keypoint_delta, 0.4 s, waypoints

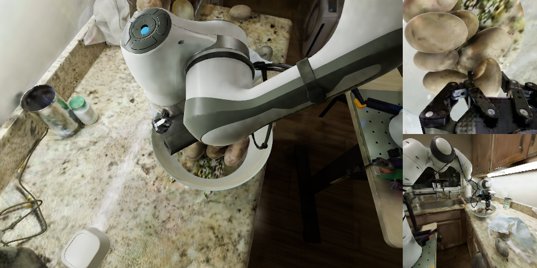R -43 526 296, 8 98 16, -89 14 -44, 50. Camera 585, -1 89 46, 100 1 0

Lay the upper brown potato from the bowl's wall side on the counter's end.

R499492499465506482535494517
